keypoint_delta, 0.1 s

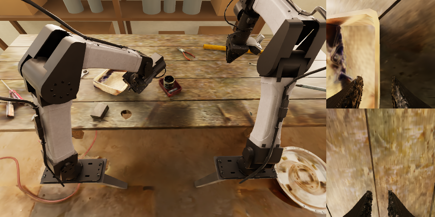R 309 417 536, 0 100 0, -8 0 -100, 18. L -153 501 463, -50 72 49, 62 69 -38, 32. Camera 555, 1 84 54, 100 -1 0

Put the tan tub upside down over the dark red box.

R500500500500500500500499500 L493511506506504500500498503
